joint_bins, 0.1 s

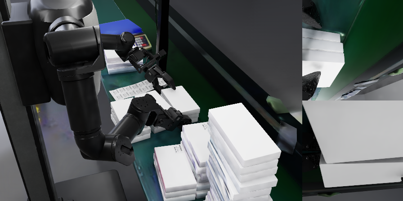R joints -7 -19 52 -97 59 32 22, 457 5 18, 74 34 -59, 61 4 79, 0. L joints -7 38 -8 -79 92 55 -5, 455 204 44, 49 -69 -54, 11 -56 82, 88. Camera -41 -1039 926, 25 79 -57, 95 -30 0

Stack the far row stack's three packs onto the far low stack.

128 130 129 129 129 129 128 0 128 127 128 127 128 127 130 241
